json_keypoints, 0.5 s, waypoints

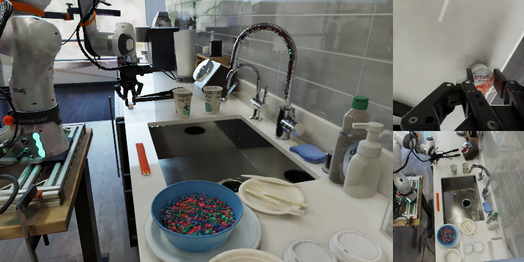R 263 427 31, 0 0 -100, -91 -41 0, 32. Camera 277 -892 403, 21 91 -37, 97 -22 0
{"arm": {"points": [263.5, 427.2, 150.7, 287.3, 438.0, 30.7, 239.5, 416.7, 30.7]}}

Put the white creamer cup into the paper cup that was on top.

{"arm": {"points": [277.4, 420.7, 231.1, 286.8, 425.2, 111.1, 268.3, 417.0, 111.0]}}
